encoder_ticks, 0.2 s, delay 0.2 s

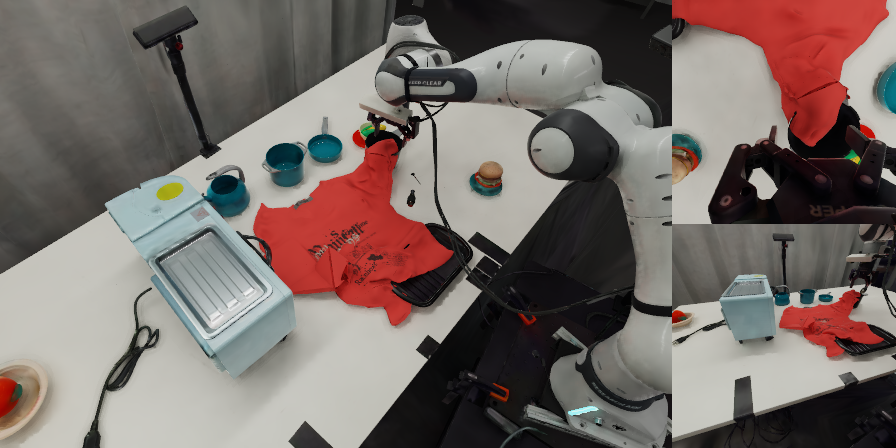R joints -31 49 7 -67 -6 115 65, 679 -335 123, -2 1 -100, 100 2 -2, 88. Camera 334 481 893, 32 -50 -81, -83 -56 2
1694,2609,2132,1288,1982,3361,2791,88

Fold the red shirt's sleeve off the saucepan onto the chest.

1697,2638,2127,1306,1975,3383,2792,88
